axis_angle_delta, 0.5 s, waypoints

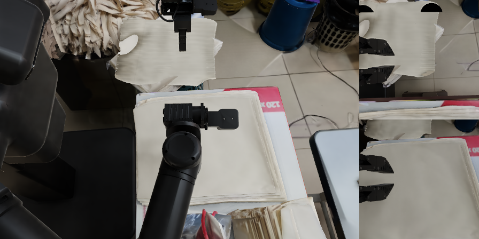R 386 -18 125, 3 28 -96, -5 -96 -28, 27. L 404 358 103, 2 12 -99, -5 -99 -12, 25. Camera 348 -342 886, 3 44 -90, 100 -7 0

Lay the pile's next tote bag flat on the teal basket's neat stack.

right position: 4.5 -16.7 -2.1; rotation: -0.99 0.09 0.14 16.5; gripper: 2.7
left position: 1.7 -19.6 -0.1; rotation: -0.95 0.09 0.31 7.4; gripper: 2.6
